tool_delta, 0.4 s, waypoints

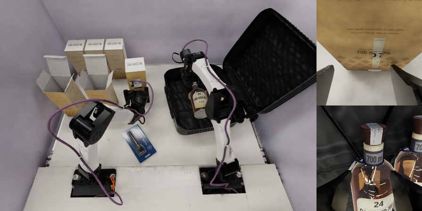R 219 737 607, 27 89 38, 94 -33 10, 59. L -122 784 551, -20 31 93, 98 3 20, 83. Camera 852, 1 85 52, 100 -1 0

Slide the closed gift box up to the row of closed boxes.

R502501498500501500501 L498521492520512494501
